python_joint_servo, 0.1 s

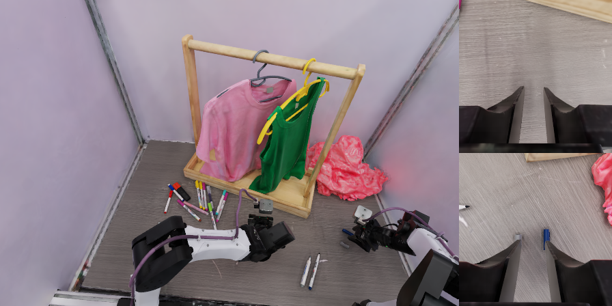R joints -35 83 46 -41 -50 -92, 280 -363 80, 53 56 -63, 82 -52 23, 32. L joints -65 106 67 -20 -42 -50, 261 -28 72, 76 -6 -64, -6 -100 2, 27. Camera -104 59 864, 68 4 -73, 7 -100 1
right.servo_j([-0.610, 1.453, 0.804, -0.721, -0.875, -1.606])
right.gripper.move(0.032)
left.servo_j([-1.143, 1.846, 1.165, -0.350, -0.741, -0.868])
left.gripper.move(0.027)

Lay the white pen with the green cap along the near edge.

right.servo_j([-0.611, 1.450, 0.800, -0.711, -0.868, -1.611])
left.servo_j([-1.056, 1.764, 1.075, -0.305, -0.759, -0.888])
left.gripper.move(0.028)
